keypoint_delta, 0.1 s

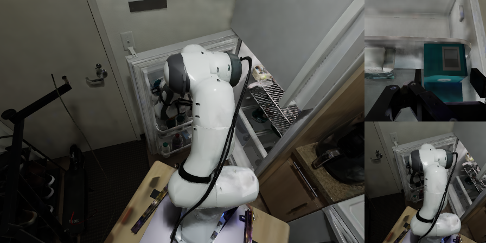R -137 784 843, -36 68 64, -88 0 -48, 68. Camera 950, 0 80 60, 100 0 0

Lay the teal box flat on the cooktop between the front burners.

R495510517497494505497495506
